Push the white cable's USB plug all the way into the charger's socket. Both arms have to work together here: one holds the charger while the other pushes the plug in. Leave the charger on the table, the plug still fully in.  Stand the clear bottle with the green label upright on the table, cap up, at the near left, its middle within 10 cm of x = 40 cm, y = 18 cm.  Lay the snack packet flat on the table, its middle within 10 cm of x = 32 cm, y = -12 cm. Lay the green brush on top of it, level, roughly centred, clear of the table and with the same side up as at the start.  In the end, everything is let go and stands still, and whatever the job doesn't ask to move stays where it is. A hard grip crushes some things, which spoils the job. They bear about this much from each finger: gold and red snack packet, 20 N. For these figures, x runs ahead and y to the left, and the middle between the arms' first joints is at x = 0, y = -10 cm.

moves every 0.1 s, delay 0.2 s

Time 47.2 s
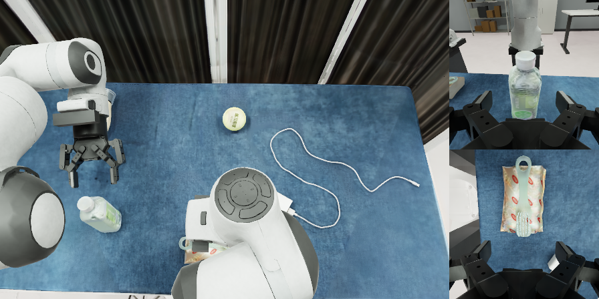C567 R502678276500600500502500600085e542543193 L420684306508534406400504493085e417604269

done
